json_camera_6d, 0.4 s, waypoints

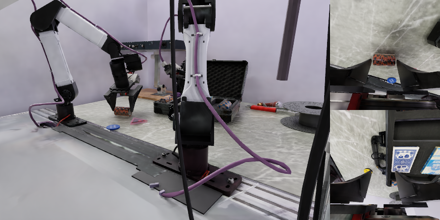R 106 -52 847, -22 93 28, 48 -15 86, 76. L -180 -11 937, 11 83 54, 95 8 -31, 85. Camera 264, -1 -97 -26
{"right": {"position": [0.106, -0.052, 0.847], "rotation": [-0.848, -0.328, 0.416, 0.480, -0.146, 0.865], "gripper": 0.076}, "left": {"position": [-0.180, -0.011, 0.937], "rotation": [0.296, -0.549, 0.781, 0.949, 0.078, -0.305], "gripper": 0.085}}

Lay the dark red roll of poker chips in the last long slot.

{"right": {"position": [0.125, -0.039, 0.795], "rotation": [-0.820, -0.270, 0.505, 0.560, -0.194, 0.806], "gripper": 0.070}, "left": {"position": [-0.180, -0.011, 0.937], "rotation": [0.296, -0.551, 0.781, 0.949, 0.073, -0.308], "gripper": 0.054}}
